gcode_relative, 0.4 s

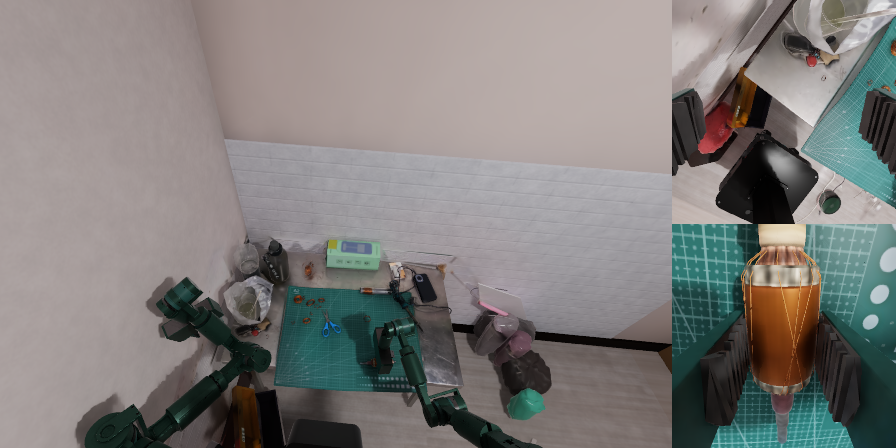R 453 -185 32, 0 0 -100, -99 -15 0, 32. L 395 436 343, 30 -2 -95, 61 -77 21, 80. Camera -62 -4 1364, 70 3 -72, 9 -100 4

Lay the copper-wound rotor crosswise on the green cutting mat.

T1 G91 G1 X0.9 Y0.7 Z0.1 A0.1 B-0.1 C0.0 S55.7
